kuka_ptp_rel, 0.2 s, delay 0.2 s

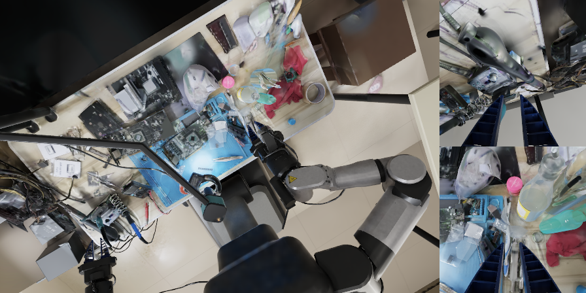R joints -29 -75 74 -137 1 66 3, 301 -248 117, 59 0 -81, 0 -100 0, 23. L joints 40 43 27 -104 86 45 -24, 228 488 114, 61 -10 -79, 38 91 18, 26. Camera 582 -104 1003, -30 0 -95, -49 -86 15

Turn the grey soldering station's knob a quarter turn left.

END
